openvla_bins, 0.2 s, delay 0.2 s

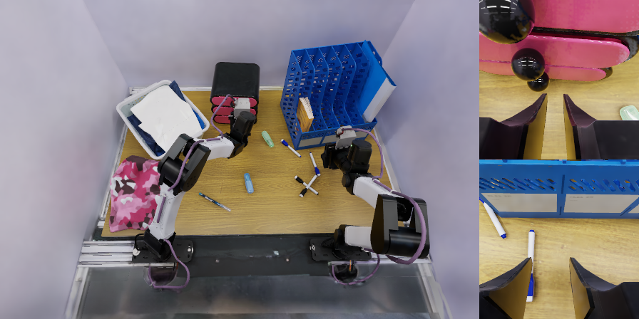R 344 -21 1018, -16 -50 85, 98 -17 9, 42. L 2 -151 1110, 0 -61 80, 100 -1 -1, 18. Camera 962, 0 -49 -87

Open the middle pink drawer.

117 132 130 125 125 122 115 128 129 129 127 128 129 52
